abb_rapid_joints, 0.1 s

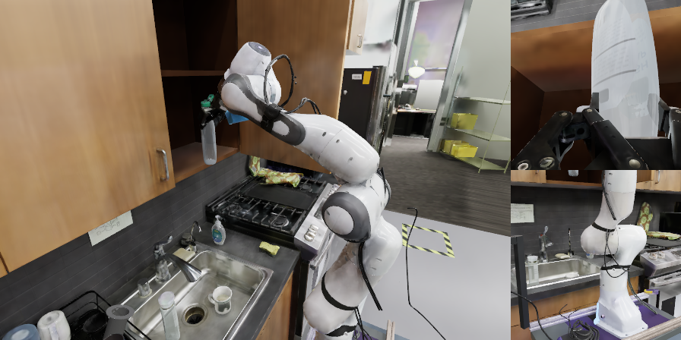R joints -20 -18 6 -81 4 109 -2, 535 -95 697, 69 -13 -71, 18 98 0, 56. Camera -61 615 877, 46 -81 -36, -87 -49 0
MoveAbsJ [-20.1,-17.8,6.3,-81.5,4.3,109.3,-2.3], vmax, fine, tool0;
g_MoveTo 55.7;

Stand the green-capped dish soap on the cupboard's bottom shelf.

MoveAbsJ [-20.0,-14.4,7.9,-78.6,3.0,110.0,-0.8], vmax, fine, tool0;
g_MoveTo 16.9;
